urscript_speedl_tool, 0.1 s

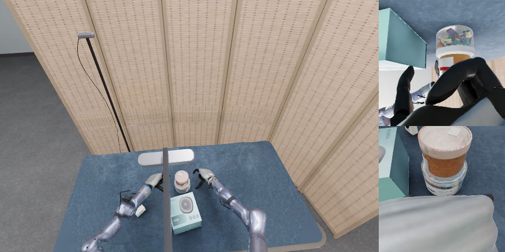R 16 1155 645, -78 62 -8, -11 0 99, 99, tips -17 70 141, -22 153 145, -31 82 98, -43 82 79, -60 84 69. L -156 1115 599, 83 55 6, -7 -1 100, 97, tips 1 65 145, 7 147 154, 20 80 97, 33 81 78, 48 86 68. Camera 1221, -2 71 71, 100 2 0

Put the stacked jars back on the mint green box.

speedl(in_tool([0.000, 0.000, 0.000, 0.00, 0.00, 0.00]), a=5) # right
rq_move(0) # right
set_thumb([0.000, 0.000, 0.000]) # right
set_index([0.000, 0.000, 0.000]) # right
set_middle([0.000, 0.000, 0.000]) # right
set_ring([0.000, 0.000, 0.000]) # right
set_little([0.000, 0.000, 0.000]) # right
speedl(in_tool([0.063, 0.021, 0.037, -0.15, -0.14, -0.14]), a=5) # left
rq_move(0) # left
set_thumb([0.000, 0.000, 0.000]) # left
set_index([0.000, 0.000, 0.000]) # left
set_middle([0.000, 0.000, 0.000]) # left
set_ring([0.000, 0.000, 0.000]) # left
set_little([0.000, 0.000, 0.000]) # left
